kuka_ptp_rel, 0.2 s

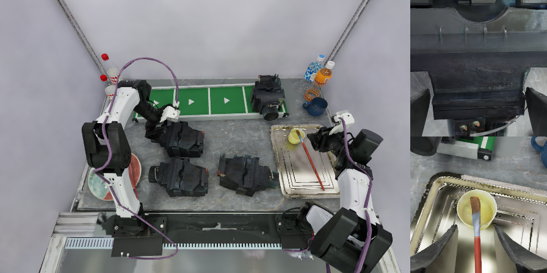R joints -35 57 29 0 -44 -20, 298 -372 151, 92 22 -34, 23 -97 -1, 33. L joints -4 115 98 -80 32 96, 362 225 103, -13 -52 -85, -99 14 6, 84. Camera -104 34 853, 50 2 -87, -2 -100 -3

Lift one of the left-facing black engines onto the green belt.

R: GRIP(34.3)
L: PTP_REL {A1 -0.07, A2 -0.76, A3 -3.89, A4 4.36, A5 0.05, A6 0.36}
L: GRIP(84.2)
